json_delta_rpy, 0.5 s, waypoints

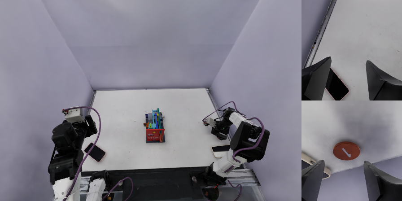R 264 -485 37, 0 0 -100, 87 -48 0, 64. L 239 358 324, 91 20 -37, 21 -98 0, 60. Camera -55 41 878, 62 -2 -79, -4 -100 0

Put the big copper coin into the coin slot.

{"right": {"position": {"x": 1.4, "y": -2.1, "z": -26.6}, "rotation": {"roll": 0.2, "pitch": -0.2, "yaw": 0.0}}, "left": {"position": {"x": 0.0, "y": 0.0, "z": -0.1}}}
